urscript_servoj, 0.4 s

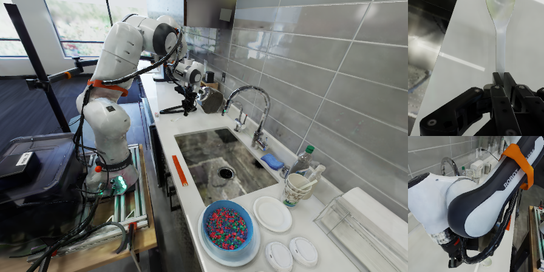R joints 27 30 16 -105 -1 121 21, 418 403 89, -26 -7 -96, -35 94 3, 10. Camera 123 -609 634, 33 75 -57, 93 -36 7
servoj([0.4658, 0.5321, 0.2803, -1.8349, -0.0256, 2.1101, 0.3683])
rq_move(227)

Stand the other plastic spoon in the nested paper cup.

servoj([0.3667, 0.1811, 0.2530, -2.2919, 0.0954, 2.3702, 0.3964])
rq_move(254)
